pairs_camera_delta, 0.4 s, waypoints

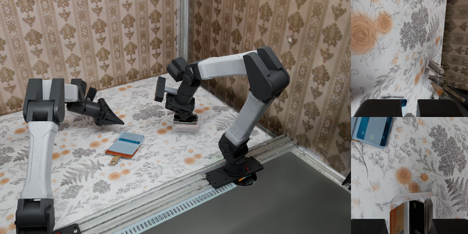R 35 -3 1230, -32 55 77, 7 -80 60, 16. L -206 22 1247, 82 25 51, 46 -82 -33, 0. Camera 762, 0 -84 -55

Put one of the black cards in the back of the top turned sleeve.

R: position x=+2 y=+10 z=+8 rotation rx=-1.0 ry=+0.7 rz=-0.3 grip=-1
